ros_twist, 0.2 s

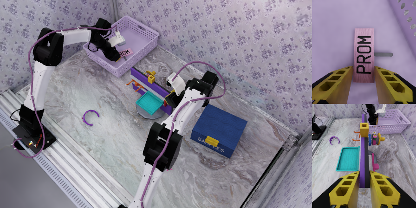R 443 -89 176, -1 78 -62, 100 0 -1, 18. L 550 374 16, 47 -16 -87, -33 -94 0, 41. Camera -68 -481 1057, 42 38 -82, 67 -74 -1

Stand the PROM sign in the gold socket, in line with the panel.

right_twist: {linear: {x: 0.000, y: 0.000, z: 0.000}, angular: {x: 0.00, y: 0.00, z: 0.00}}
right_gripper: {position: 0.018}
left_twist: {linear: {x: -0.018, y: -0.006, z: 0.085}, angular: {x: -0.01, y: 0.07, z: 0.00}}
left_gripper: {position: 0.035}
